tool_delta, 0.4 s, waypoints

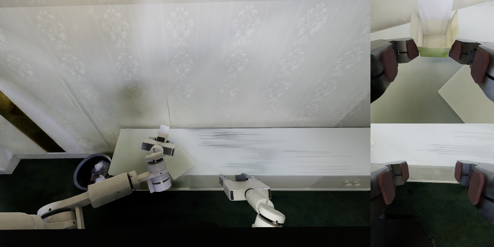R 229 905 360, 1 83 56, 100 -1 0, 101. L -166 911 592, -10 76 64, 96 25 -14, 54. Base. Camera 983, -2 78 63, 100 2 0

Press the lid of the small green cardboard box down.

R500500500500500500499 L506579415479517546499 B500500500
